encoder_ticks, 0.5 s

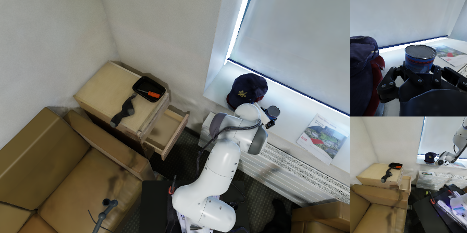R joints -23 46 -11 -107 -142 132 -11, 576 -491 117, 46 -85 -25, -88 -47 -2, 76. Camera -82 108 1365, 46 1 -89, 1 -100 0
1785,2575,1926,831,436,3553,1922,76

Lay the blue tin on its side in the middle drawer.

1788,2543,1920,813,437,3566,1901,36
